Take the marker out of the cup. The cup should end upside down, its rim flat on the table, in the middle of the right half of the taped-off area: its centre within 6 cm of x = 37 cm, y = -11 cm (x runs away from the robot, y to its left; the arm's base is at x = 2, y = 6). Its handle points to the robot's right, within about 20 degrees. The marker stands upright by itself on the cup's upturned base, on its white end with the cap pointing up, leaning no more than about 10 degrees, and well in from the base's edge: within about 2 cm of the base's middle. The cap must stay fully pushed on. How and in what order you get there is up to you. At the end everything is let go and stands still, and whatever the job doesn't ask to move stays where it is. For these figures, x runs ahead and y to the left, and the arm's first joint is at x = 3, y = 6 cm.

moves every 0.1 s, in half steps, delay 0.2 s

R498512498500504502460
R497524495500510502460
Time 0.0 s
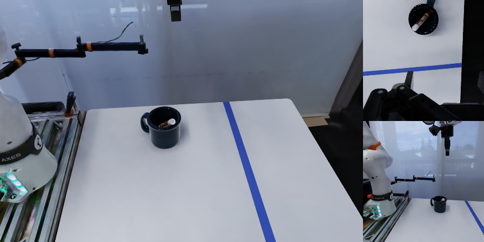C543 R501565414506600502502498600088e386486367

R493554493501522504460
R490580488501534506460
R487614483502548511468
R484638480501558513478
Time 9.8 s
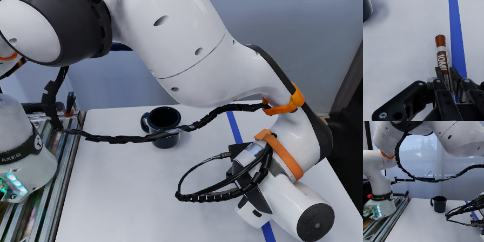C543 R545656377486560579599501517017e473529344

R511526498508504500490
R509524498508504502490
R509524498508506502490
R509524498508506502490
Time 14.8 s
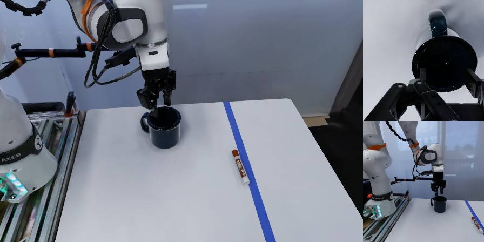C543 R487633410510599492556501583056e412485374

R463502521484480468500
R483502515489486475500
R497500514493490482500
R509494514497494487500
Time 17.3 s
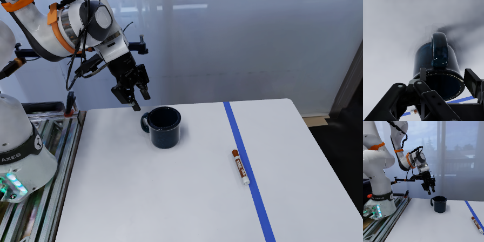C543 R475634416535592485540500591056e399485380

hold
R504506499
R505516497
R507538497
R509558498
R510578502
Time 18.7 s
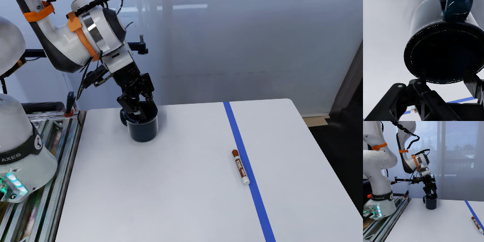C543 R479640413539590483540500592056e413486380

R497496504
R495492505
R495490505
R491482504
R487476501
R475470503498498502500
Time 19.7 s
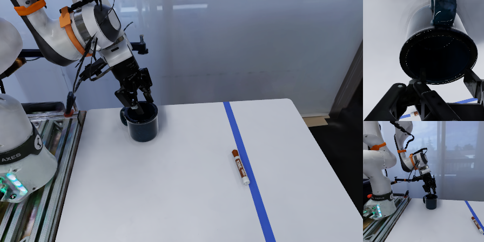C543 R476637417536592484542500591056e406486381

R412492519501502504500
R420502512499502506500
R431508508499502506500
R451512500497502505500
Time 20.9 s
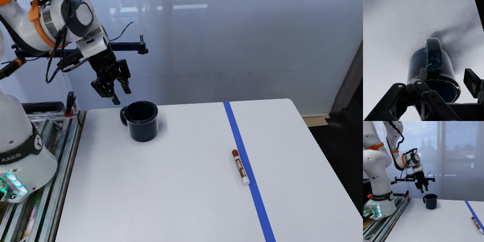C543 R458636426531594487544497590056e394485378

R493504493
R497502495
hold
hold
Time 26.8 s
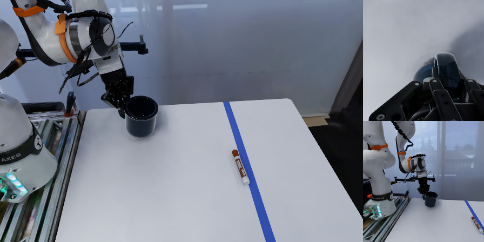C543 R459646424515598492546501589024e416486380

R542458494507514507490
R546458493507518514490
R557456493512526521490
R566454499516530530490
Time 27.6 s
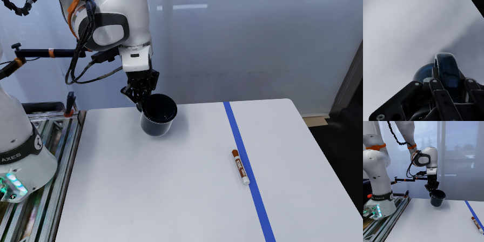C543 R476636419499600504565497576024e412485376

R619468529557552551490
R627474528562554548490
R632480532567552542490
R633482536570552539490
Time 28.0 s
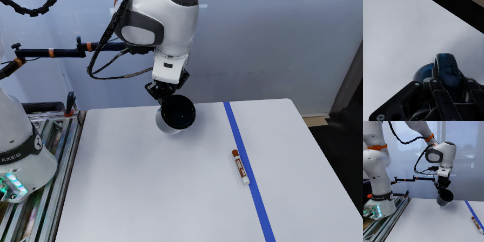C543 R496629418483593534585496552024e424487373

R635486538573552533490
R637486541574552530490
R633490540573548523490
R628490541572546517490
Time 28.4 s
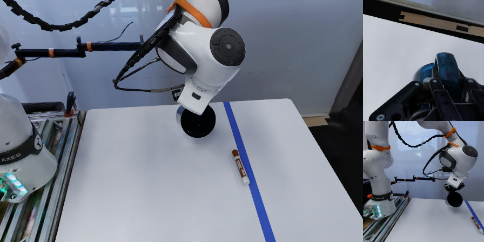C543 R513629417485577562596496528024e439493370

R610494541565538511490
R593496542558532508490
R566500544545520507490
R548502547538514506490e555552491
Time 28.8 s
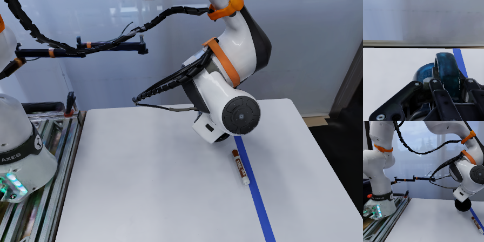C543 R531632416501554584600497501024e455503365

R531500547527506506490e541540498
R519500545523502505490
R512500539517500506490
R507504536515500505490
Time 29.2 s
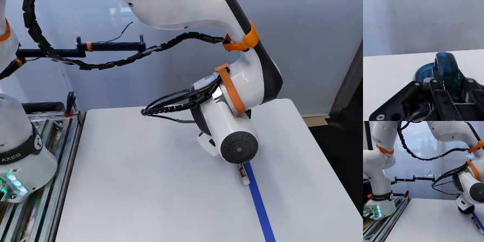C543 R536635417505546589600497495024e461508362

R503506535513500505490
R501508533513500505490
R501508533511500506490
R499508533511500506490
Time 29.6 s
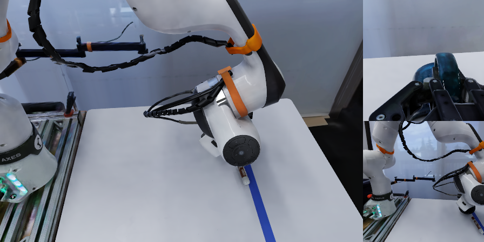C543 R537636418506544590600497495024e463510362

R499508533511500506490
R500508531511500506490
R500508531511500506490
R498508528509500506490
R497506524505500505490
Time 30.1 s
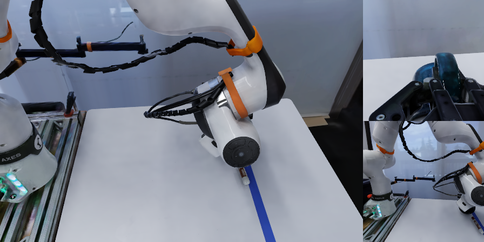C543 R538636419506542591600497495024e463511362

R496506518
R496504509
R495504505
R496504501
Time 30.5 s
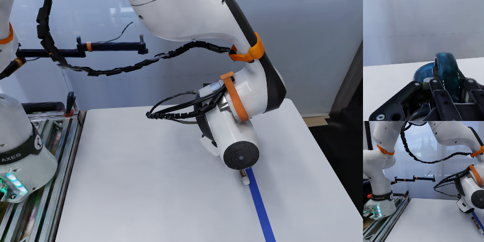C543 R538636421505539592600499495024e465512362

R496504501
R496504499
R496504499
R496504499
R496504499
R496504499
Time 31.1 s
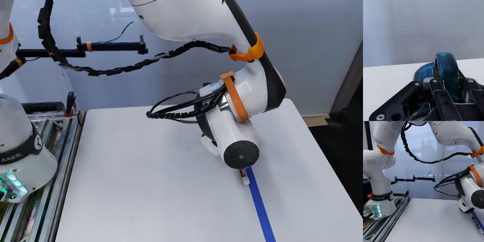C543 R538636422505539592600499495024e465512363

R496504499
R496504497
R498498502500500500514
R497494504500502498514
R497492504494500499514
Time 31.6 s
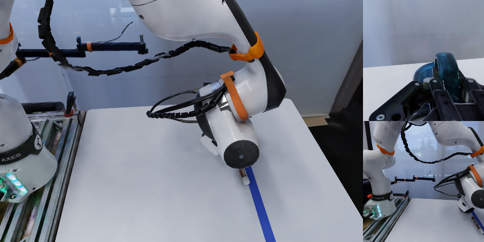C543 R538636422505539592600499495024e465512363

R500488500488502500507
R501482496469502500500
R502476492453502500500
R496474489433500500500
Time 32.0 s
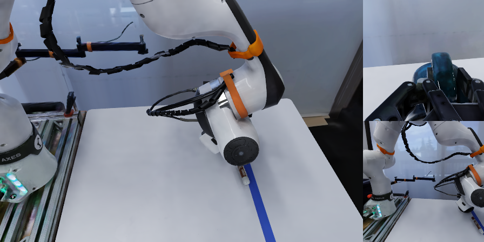C543 R538637424505542591600500494038e463511365

R491470486420500500500
R487470483418500499500
R486468479420500500500
R486468477428500501500
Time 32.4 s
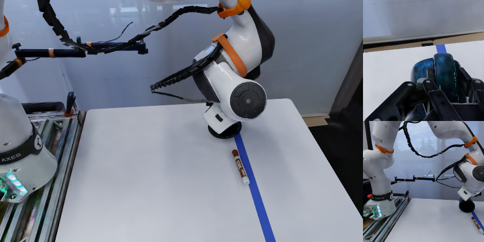C543 R539637424504568573600500495038e457505372

R487470473434502501500
R488474471440502502500
R488476469444504503500
R488476469444504503500
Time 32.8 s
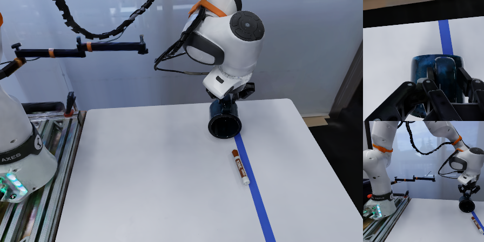C543 R539636425503591541600498496038e450501382

R492476470442504502500
R495474473438504503500
R495476473433504507500
R502480470425506509500
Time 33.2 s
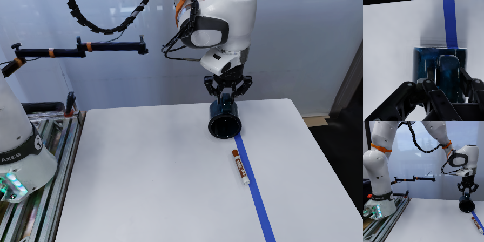C543 R538636424504599512600497496038e446500389

R509484467419506508500
R516486464411506506500
R519488465409506506500
R524488464407508505500
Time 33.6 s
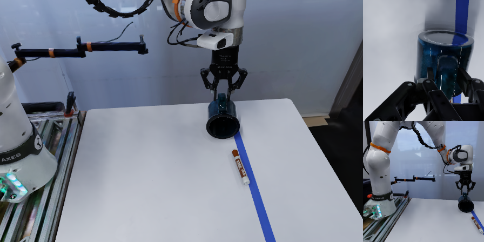C543 R534635424500596472600499497038e444506402

R528486465407508505500
R532488466411506504500
R531490470416506503500
R530490474426506503500
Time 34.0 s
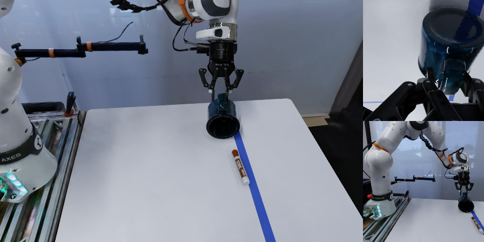C543 R533636422497579438600500496038e446518415

R530488475434506503500
R525490477451506502500
R523492476463506502500
R519492477477506503500
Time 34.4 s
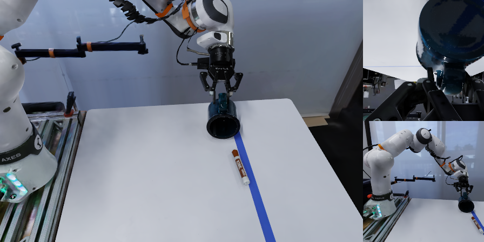C543 R535636422497553415600500496038e449537427

R510490482485506505500
R503488486489504506500
R500500500500500500500
hold
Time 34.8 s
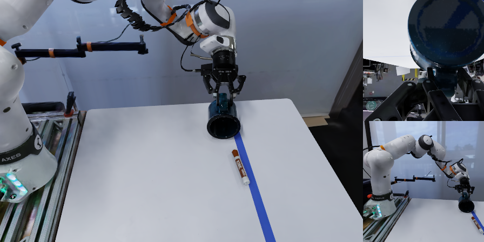C543 R537637420496545411600498495038e451546429

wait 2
R500500498
R500498498
R499496496500500502500
R499496494501500504500
R499494494
R500494492
R500494492501500506462
R500494492501500506462
R499494494501500506464
R496498491501500506474
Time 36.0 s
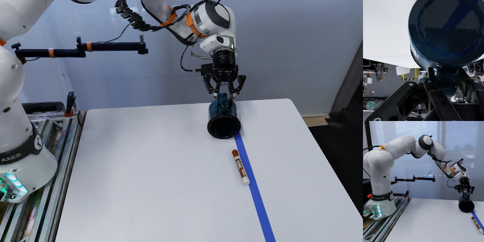C543 R537637420497545411600497495031e451546429

R496500491501500506475
R496500491501500506475
R494500491501502506490
R494500491501502506490
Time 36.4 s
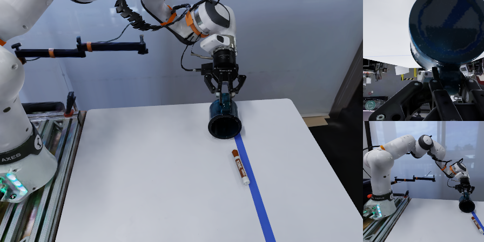C543 R538636421497545411600497495025e451546429

R494500491501502506490
R494500491501502506490
R494494491503502505490
R494490491505502505490
R494476489513502505490
R493464486520502504490
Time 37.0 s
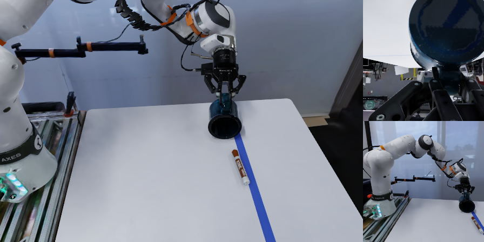C543 R538636421497545411600498496025e451546429

R485450472530502502490
R478438461538502502490
R462434435545502501490
R447430409547502502490
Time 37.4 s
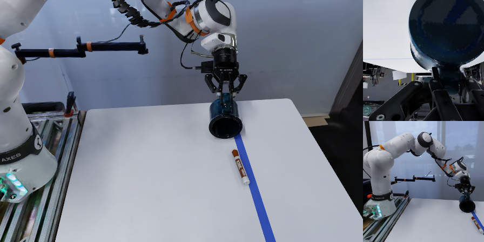C543 R539636420499551414600499498025e450540427

R431434379550502504490
R417438360554502505490
R406448344560500504490
R399456336567498504490
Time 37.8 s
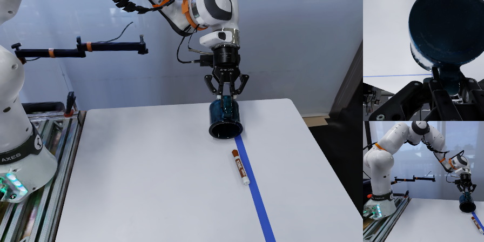C543 R537633410501568427600498499025e445520418

R395464329573496505490
R391470326575494503490
R394476333577492504490
R396480344577492502490
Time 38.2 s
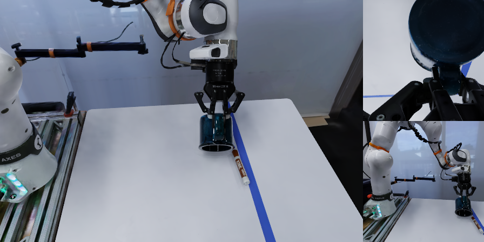C543 R528633387500587451600500499025e439500397

R406486364573494501490
R418488381570494498490
R434492396564494497490
R446494405558494498490
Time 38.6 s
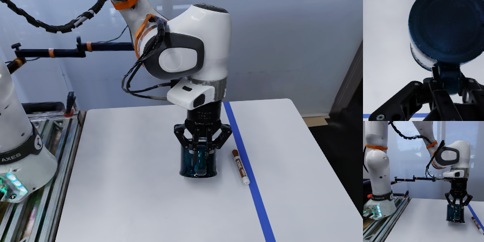C543 R513635359498599487600502503025e431489372

R454500407556494497490
R458504406554494497490
R460510400555494499490
R465514393555494501490
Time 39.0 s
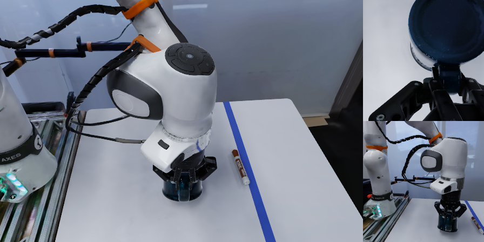C543 R504638345498599511600502505025e430489365

R477518395553494501490
R486522399549496500490
R498528422539496500490
R507534446531496500490
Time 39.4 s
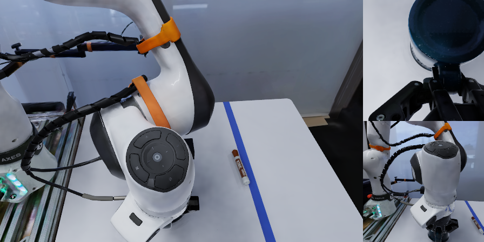C543 R494643328496593538600501508025e441494361

R516532473522496501490
R522528492516498499490
R524516501513500499490
R522506503511500498490
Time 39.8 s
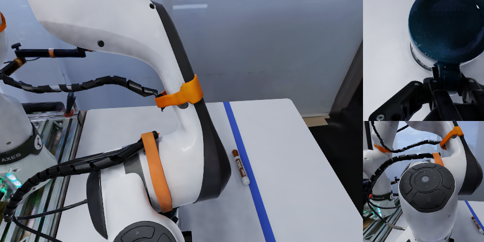C543 R491650321494589545600502509025e452501358

R518506504509502498490
R516508503509502498490
R514508503507502497490
R514508503507502497490
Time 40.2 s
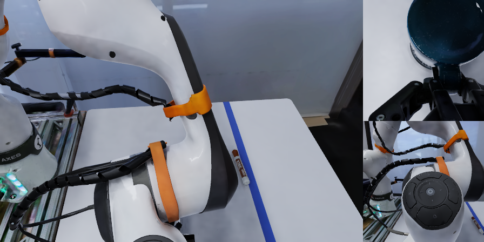C543 R493651321494588547599501510025e455503358

R514508503506502499490
R514508503506502499490
R514508503506502499490
R514508503506502499490
R514508503506502499490
R514508503506502499490
R512508502506502499490
R512508502506502499490
R512508502506502499490
R512508502506502499490
R512508502506502499490
R512508502506502499527
R512508502506502499527
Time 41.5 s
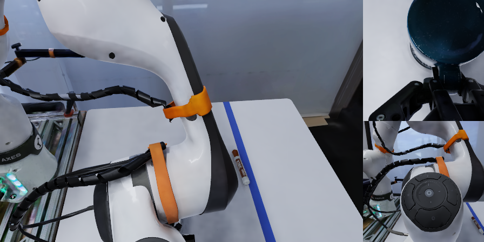C543 R493651321495588547599501510025e455503358

R512508502506502499527
R513504499504502499519
R511496494504502499509
R509490496
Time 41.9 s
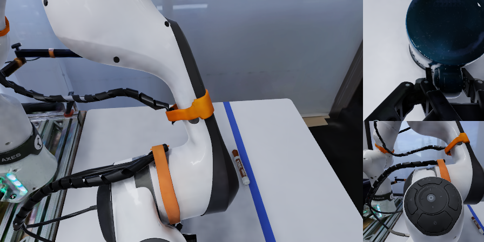C543 R493653322494588548600501510052e457504358

R506488499
R502490500
R499492504
R499494506
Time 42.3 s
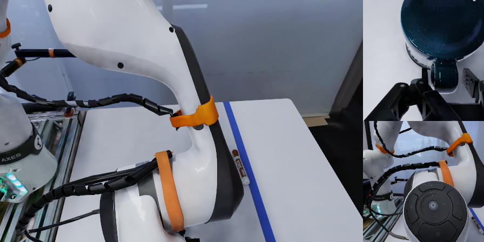C543 R494653321495587549600501509052e458505357

R499494506
R499494504
R499488504
R500480502
R498462500
R496444497
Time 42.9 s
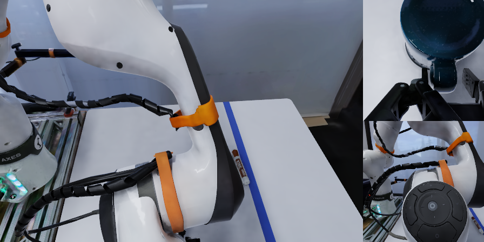C543 R495652321495587550600500509052e457505357

R495422497
R496404499495500503500
R510400522487500501494
R521402545481500502494
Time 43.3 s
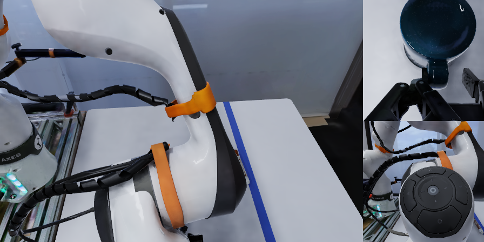C543 R496644319496587550599499510052e451500357

R544422583469500500500
R561442609460500498500
R577470630452500496500
R583490642446500493500
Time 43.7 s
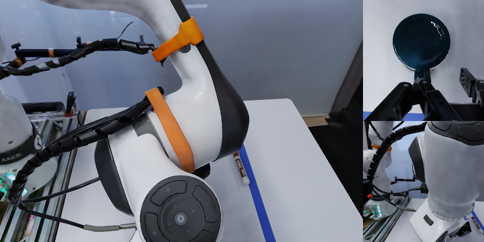C543 R502633325495591541599500511046e441494360

R587510641444500493500
R590524637444500493500
R592536629444500493500
R598546620442500492500
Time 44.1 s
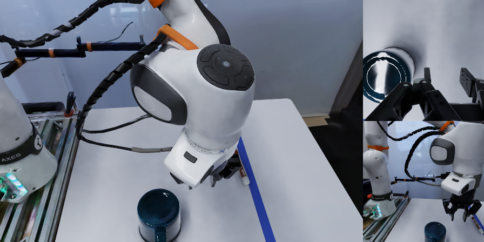C543 R517630346497599517599500513046e433490367

R605554614440500492500
R616558612438498491500
R614558599440498492500
R610554588442498492500
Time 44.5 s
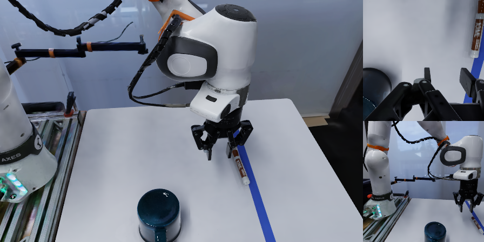C543 R529634368501600492599500514046e438494380

R588542557452498494500e550594625
R573530533462500494500e536578593
R549514508474500497500
R531504496482500498500
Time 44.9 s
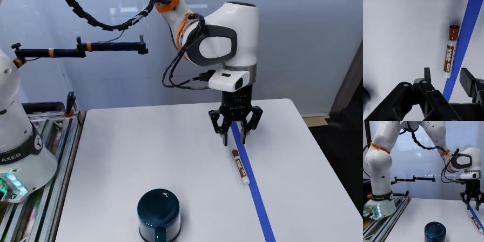C543 R541641384504596471599500515046e445504399

R518498491488500500500
R512496492490500498500
R509496494492500498500
R507498495492500498500
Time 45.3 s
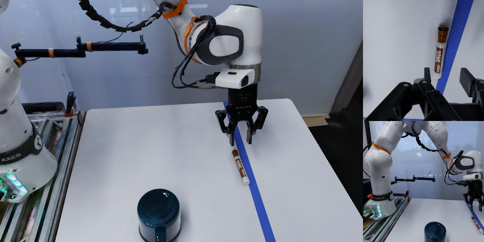C543 R545642385505594465599500515046e448509404

R505500497494500499500
hold
hold
hold
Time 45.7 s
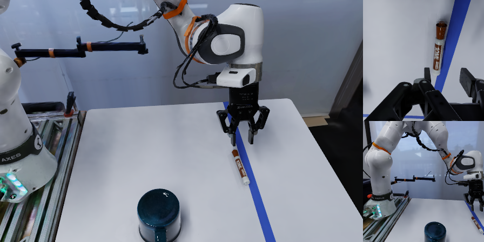C543 R546642384506593463599500515046e448510405

hold
hold
hold
hold
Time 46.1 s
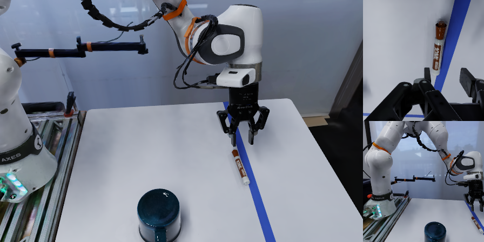C543 R546642384506592462599500515046e448511406

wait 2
R500508500
R499516496
R500536488500498500500
R504558482
R507580475
R510596473
R511592476
R512580480
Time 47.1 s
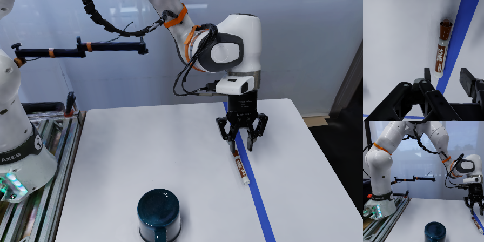C543 R545648381505591460599501515046e450514407

R514558491506498499500
R515540499508498500500
R513524507508498500500
R511516508508498500500
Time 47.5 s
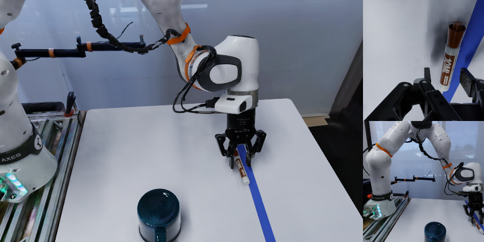C543 R546658376505591459599501515046e455520409

R508512510508498500500
R506512509508498500500
R505514507508498500500
R505512505506498499500
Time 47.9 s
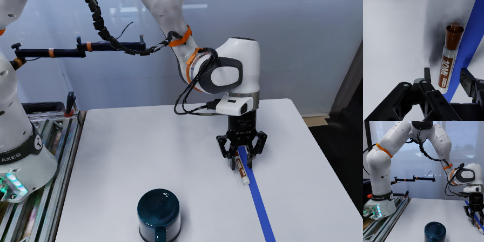C543 R546659376505591459599501515046e456521409

R504508501
R504504501
hold
hold
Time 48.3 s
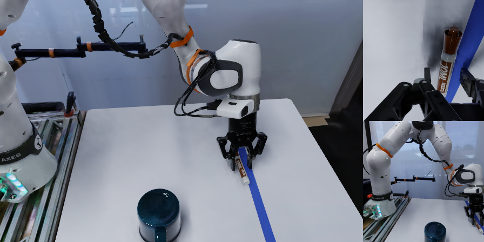C543 R547660377506592462599500515046e457521408

hold
hold
hold
hold
